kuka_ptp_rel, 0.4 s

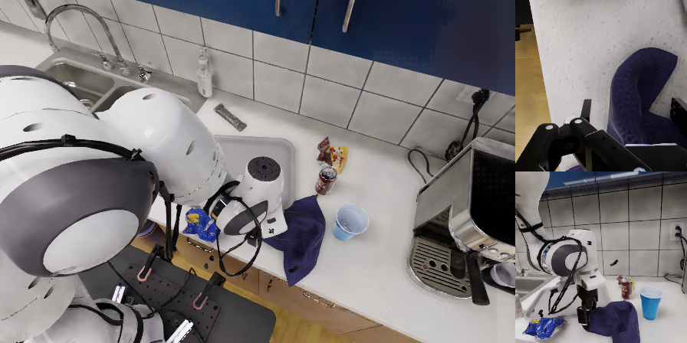R joints -23 15 -3 -150 1 165 64, 384 -189 170, -1 0 -100, 100 -6 -1, 75. Camera 86 -300 1003, 49 21 -84, 39 -92 0

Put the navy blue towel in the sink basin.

PTP_REL {A1 0.06, A2 0.00, A3 -0.07, A4 0.05, A5 0.03, A6 -0.05, A7 -0.03}
